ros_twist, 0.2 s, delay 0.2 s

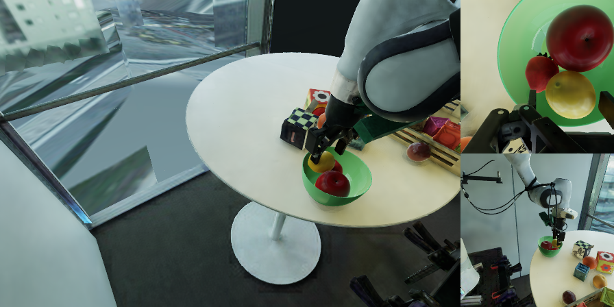R 518 38 94, 1 0 -100, 16 99 0, 67. Camera 322 443 506, 57 -39 -72, -56 -83 0

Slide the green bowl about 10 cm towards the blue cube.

twist: {linear: {x: -0.041, y: -0.069, z: -0.011}, angular: {x: 0.13, y: -0.01, z: -0.01}}
gripper: {position: 0.030}
